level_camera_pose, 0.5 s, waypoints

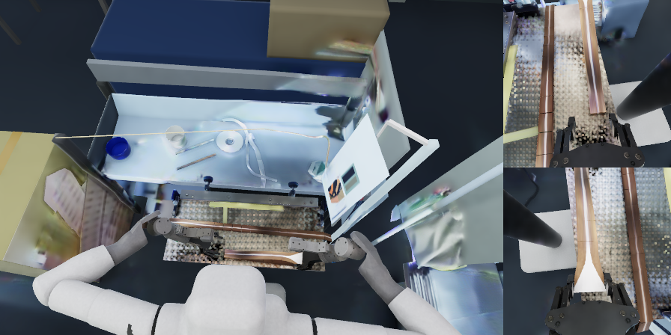R 184 1130 194, -49 87 5, 14 2 99, 47. L -124 1154 246, 74 66 -11, -14 -1 -99, 54. Camera 1229, 1 89 46, 100 -1 0
R546782299451587505514502599047 L469788311574566489486499401054

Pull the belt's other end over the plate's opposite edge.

R558760298453588505514501599036 L469788311574566489486499401053
